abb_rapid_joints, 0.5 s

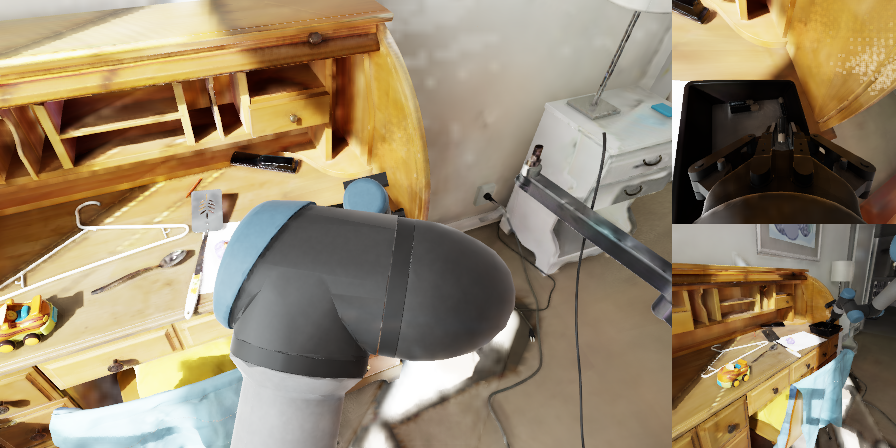R joints -218 -38 85 -174 -93 -21, 728 -423 54, 45 -42 -79, -38 -89 26, 22. Camera 126 -7 759, 64 -32 -70, -44 -90 1
MoveAbsJ [-218.4,-38.4,84.9,-174.3,-92.9,-21.0], vmax, fine, tool0;
g_MoveTo 21.7;

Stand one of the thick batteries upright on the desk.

MoveAbsJ [-218.3,-36.3,83.1,-174.3,-92.9,-21.0], vmax, fine, tool0;
